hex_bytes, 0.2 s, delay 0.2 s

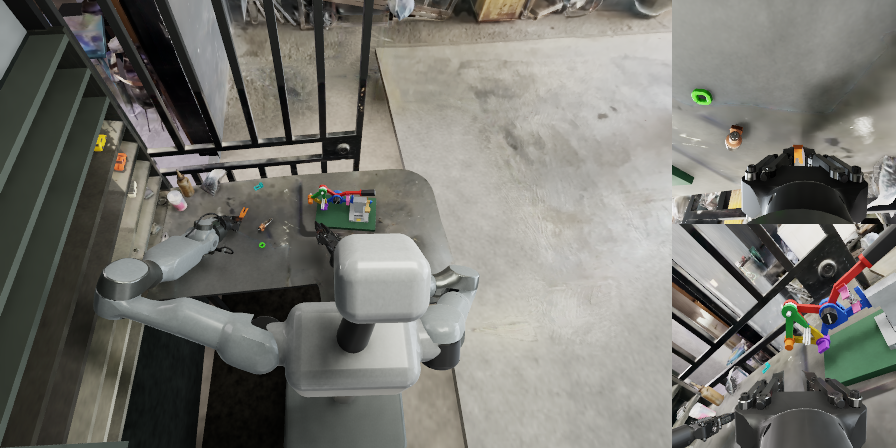R -62 1143 643, -41 33 85, 74 66 10, 26. L -380 1247 728, 20 73 66, -96 0 29, 13. Camera 1283, 0 87 49, 100 0 0

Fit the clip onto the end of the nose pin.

7FE80A800800800800B328068017FB800800800FFF
